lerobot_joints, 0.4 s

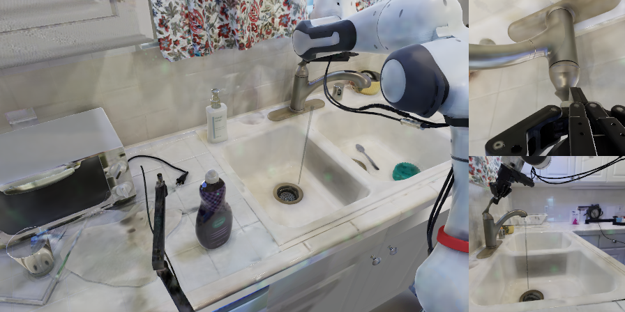R joints 14 31 -5 -82 -5 147 13, 835 142 451, 57 2 -82, -3 100 0, 0. Camera -280 407 957, 77 -1 -64, -1 -100 0
{"j1.pos": 14.1, "j2.pos": 31.0, "j3.pos": -4.8, "j4.pos": -81.7, "j5.pos": -5.1, "j6.pos": 147.5, "j7.pos": 12.5, "grip.pos": 0}

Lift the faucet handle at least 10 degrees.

{"j1.pos": 14.1, "j2.pos": 32.0, "j3.pos": -4.9, "j4.pos": -79.7, "j5.pos": -5.3, "j6.pos": 146.7, "j7.pos": 12.6, "grip.pos": 0}
